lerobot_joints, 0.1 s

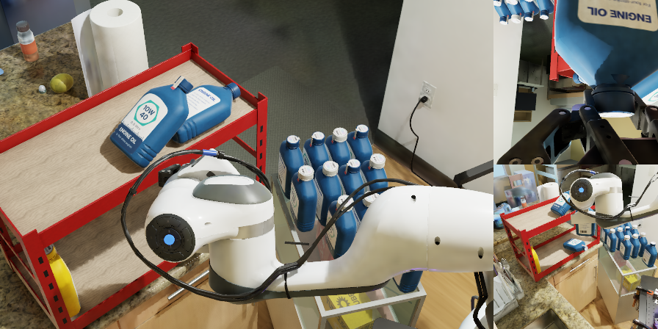R joints -16 -13 23 -113 -56 104 93, 552 -115 475, 24 -83 -50, 96 29 -2, 38. Camera 198 617 1315, 24 -65 -72, -94 -35 0
{"j1.pos": -15.7, "j2.pos": -12.8, "j3.pos": 23.2, "j4.pos": -112.8, "j5.pos": -56.3, "j6.pos": 104.2, "j7.pos": 92.6, "grip.pos": 42}

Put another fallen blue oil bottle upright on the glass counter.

{"j1.pos": -17.6, "j2.pos": -13.8, "j3.pos": 22.2, "j4.pos": -117.5, "j5.pos": -53.9, "j6.pos": 99.1, "j7.pos": 101.1, "grip.pos": 0}
